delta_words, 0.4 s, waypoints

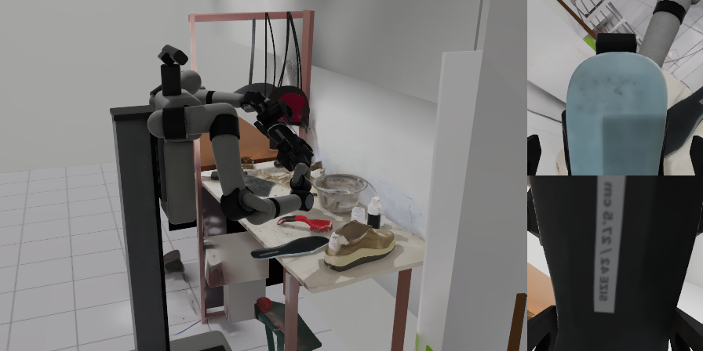R 87 524 1774, -30 -42 85, 79 -62 -3, 64. L 49 473 1778, 22 34 -92, -79 61 3, 89. Camera 837, 0 34 94, 100 0 0

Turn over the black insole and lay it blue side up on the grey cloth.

R right 0 tipaway 0 close 6 L right 8 down 11 near 24 tipaway 1 ccw 1 tipright 1
